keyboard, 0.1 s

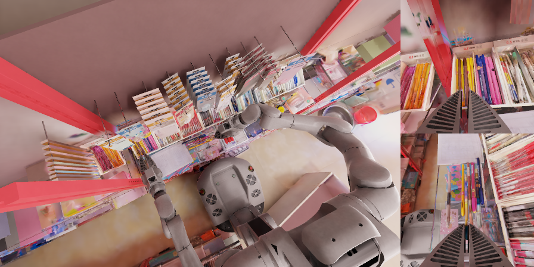R 101 1042 238, -45 88 -14, -37 -4 93, 5. L -307 984 110, -49 41 77, 87 18 46, 13. Camera 1310, 0 97 24, 100 0 0

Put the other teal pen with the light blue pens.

R> d3 r8 s2 k1 j3 x5 L> d21 r1 w2 k3 e1 j1 x1
